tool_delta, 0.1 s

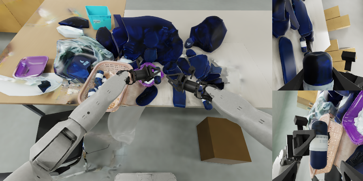R 177 589 453, -83 16 54, 30 93 19, 65. L 118 601 511, 92 20 33, 28 -94 -21, 36. Base. Head 0 57. Camera 799, -1 84 54, 100 1 0

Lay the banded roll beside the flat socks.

R497509507498499501501 L500500500500500500485 B500500500
